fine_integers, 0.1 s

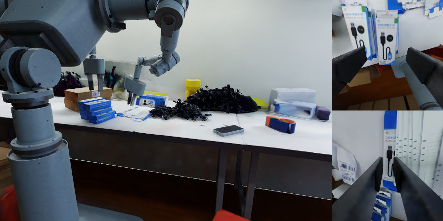R 591 61 63, 8 30 -95, -22 -93 -31, 20. L 362 169 196, 1 0 -100, -33 -94 0, 80. Camera -647 -542 382, 93 26 -26, 27 -96 0
59062,6084,6341,-28112,3261,-688,1971,36232,16883,19585,30962,-5216,158,7970

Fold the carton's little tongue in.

59454,6894,5979,-27932,3484,-659,1319,36234,16878,19588,30961,-5211,159,8038
